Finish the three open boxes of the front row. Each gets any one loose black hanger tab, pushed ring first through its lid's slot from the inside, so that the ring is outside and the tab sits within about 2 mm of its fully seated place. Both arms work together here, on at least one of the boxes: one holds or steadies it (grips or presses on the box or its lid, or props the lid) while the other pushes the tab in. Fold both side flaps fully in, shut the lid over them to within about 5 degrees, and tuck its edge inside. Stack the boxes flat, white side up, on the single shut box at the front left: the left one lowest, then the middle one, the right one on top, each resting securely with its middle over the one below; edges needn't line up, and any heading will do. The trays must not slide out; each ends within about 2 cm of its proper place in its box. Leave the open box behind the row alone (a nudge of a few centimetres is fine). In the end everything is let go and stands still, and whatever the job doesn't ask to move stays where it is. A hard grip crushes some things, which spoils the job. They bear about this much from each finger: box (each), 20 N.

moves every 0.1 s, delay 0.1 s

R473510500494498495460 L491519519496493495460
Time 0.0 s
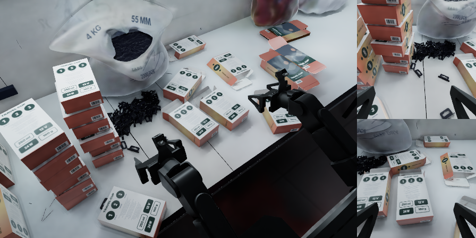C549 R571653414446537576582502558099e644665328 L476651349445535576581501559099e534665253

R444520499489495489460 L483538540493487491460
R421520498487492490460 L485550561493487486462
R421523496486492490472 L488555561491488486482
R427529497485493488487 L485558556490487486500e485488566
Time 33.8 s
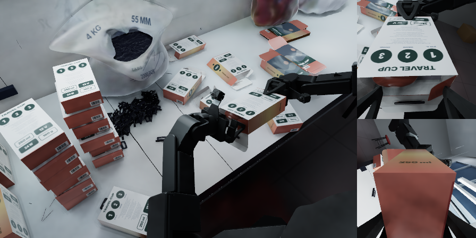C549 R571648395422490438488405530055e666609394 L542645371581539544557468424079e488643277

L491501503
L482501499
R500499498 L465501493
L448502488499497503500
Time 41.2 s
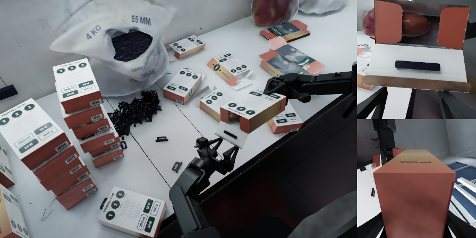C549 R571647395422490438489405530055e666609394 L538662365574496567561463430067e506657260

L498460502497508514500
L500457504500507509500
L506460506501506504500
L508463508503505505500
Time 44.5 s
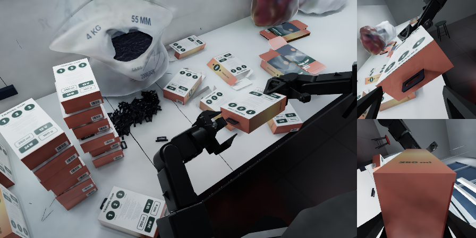C549 R571647395422490438489405530055e666609394 L536640371578506562553548430079e499652269

L496512486517504520500
L493508492519502518500
L496507493519503518500
L496508493518503517500
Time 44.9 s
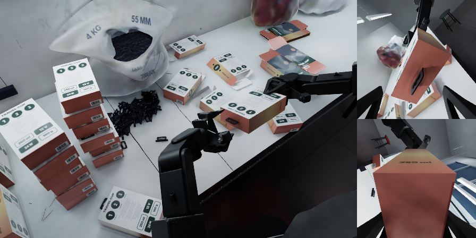C549 R571647395422490438489405530055e666609394 L536642368579508560532579448079e492648265

L493509494519502518500
L498510498513501514500
L504512501507501509500
L511512509503500505500
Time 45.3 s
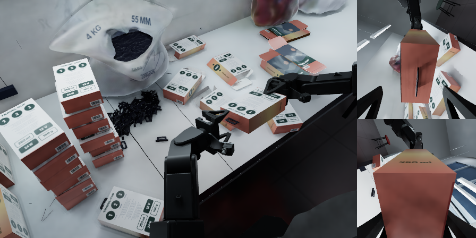C549 R571647395422490438489405530055e666609394 L537642368580509560513594470079e490646264

L517511515
L519509518
L514510518
L505514514497498501500
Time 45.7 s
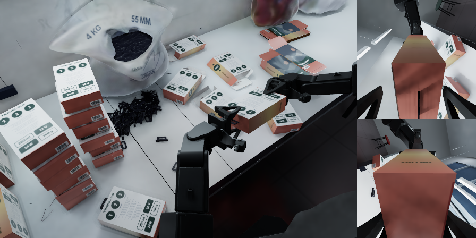C549 R571647395422490438489405530055e666609394 L547641373581507559512595472079e493649269

L503515512497498501500
L498514507497497501500
L494512504497497500500
L491512502497498500500
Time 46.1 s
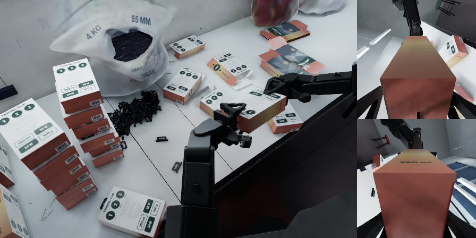C549 R571647395422490438489405530055e666609394 L550642375580507559512595472079e495649273

L491512502497498501500e496497498
L491512502497497501500
L490512502497498501500
L491510501497498500500
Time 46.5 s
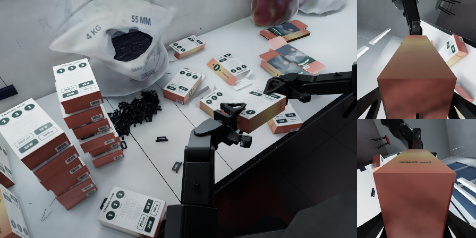C549 R571647395422490438489405530055e666609394 L549643376580508559512595471079e495649273

L492508500498498501500
L496503499
L498502499
hold
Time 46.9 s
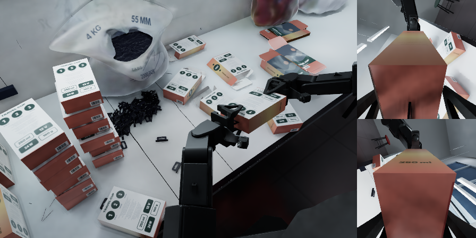C549 R571647395422490438489405530055e666609394 L548645376579509560512595470079e494649272

L500501500499500500495
L500501500499500500495
L500500500500500500494
L500500500500500500494
